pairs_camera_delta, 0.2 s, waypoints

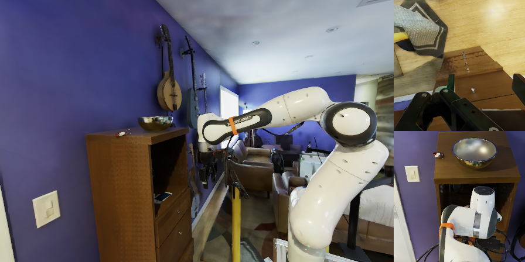R 63 262 775, 5 99 9, -54 10 -84, 72. Camera 695, -4 -99 -12

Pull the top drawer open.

position x=-48 y=+59 z=+27 rotation rx=+5.6 ry=-4.1 rz=+9.0 grip=-7
